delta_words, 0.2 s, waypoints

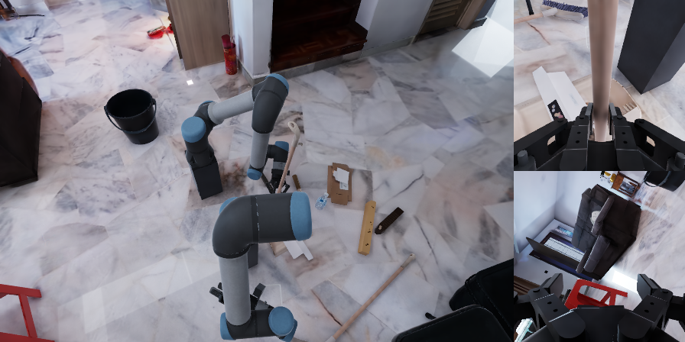R -146 1042 252, -89 -4 46, 17 90 40, 85. L 104 1256 754, -10 61 -79, -99 -8 7, 17. Camera 1451, 0 80 60, 100 0 0

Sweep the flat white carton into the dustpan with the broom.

R left 21 up 22 away 28 tipaway 9 cw 3 tipright 2 open 1 L right 0 close 17
